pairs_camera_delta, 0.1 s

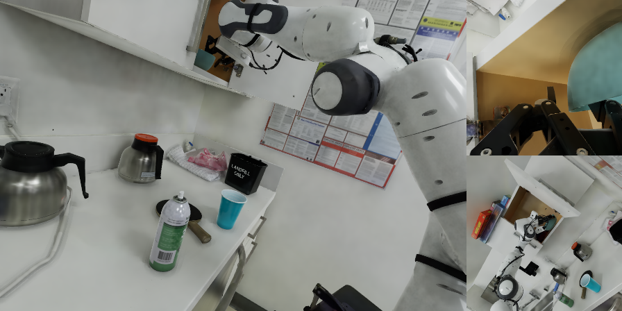R -90 -390 936, -59 28 76, -80 -34 -50, 42. Camera 420, 30 -93 -22

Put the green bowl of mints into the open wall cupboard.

position x=+10 y=-6 z=-9 rotation rx=-0.3 ry=+0.5 rz=+0.1 grip=+9
